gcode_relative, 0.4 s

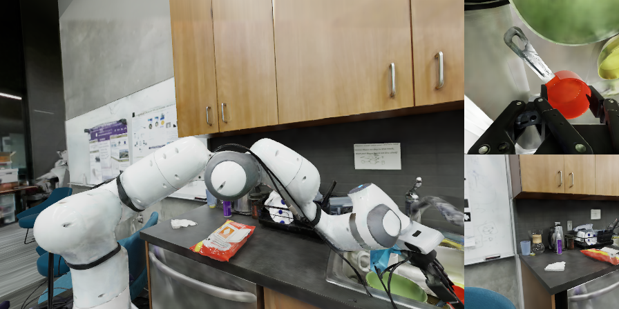R 524 -709 117, 14 -56 -82, 98 -5 20, 52. Camera -175 -526 524, 82 57 -2, 57 -82 -6

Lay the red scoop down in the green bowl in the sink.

G91 G1 X1.7 Y-5.6 Z-27.1 A-0.2 B-0.2 C0.0 S11.2
